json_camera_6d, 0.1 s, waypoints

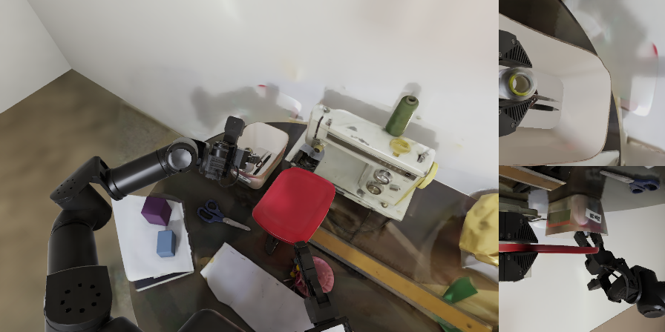R 133 213 740, -25 -83 50, 2 -52 -85, 11. L -6 -38 975, 26 -6 96, 92 32 -23, 41. Camera 899, -1 -54 -84
{"right": {"position": [0.133, 0.213, 0.740], "rotation": [-0.969, 0.201, -0.140, 0.015, -0.521, -0.853], "gripper": 0.011}, "left": {"position": [-0.006, -0.038, 0.975], "rotation": [0.294, -0.946, -0.136, 0.921, 0.318, -0.226], "gripper": 0.041}}

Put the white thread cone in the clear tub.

{"right": {"position": [0.127, 0.209, 0.743], "rotation": [-0.971, 0.196, -0.134, 0.012, -0.521, -0.853], "gripper": 0.000}, "left": {"position": [-0.007, -0.033, 0.981], "rotation": [0.297, -0.946, -0.128, 0.920, 0.319, -0.226], "gripper": 0.028}}
